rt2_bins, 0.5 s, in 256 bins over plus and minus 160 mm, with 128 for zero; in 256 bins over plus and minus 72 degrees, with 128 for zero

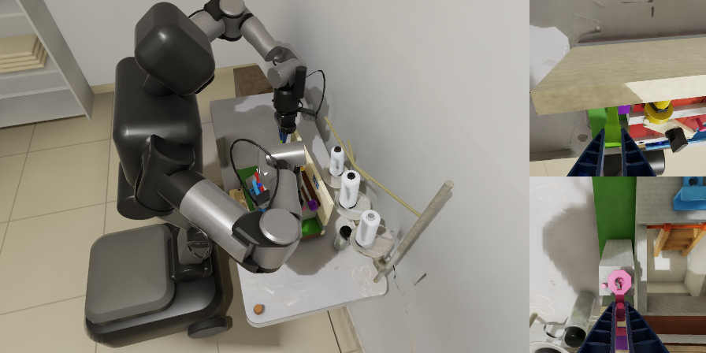R 336 -180 187, 19 -4 -98, -6 100 -5, 8. L 367 103 206, -3 -12 -99, 2 -99 12, 14. Camera 115 -677 1085, 14 58 -80, 97 -23 0

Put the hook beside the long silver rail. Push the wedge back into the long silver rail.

0 128 128 128 128 128 128 255 133 128 120 128 128 128 255
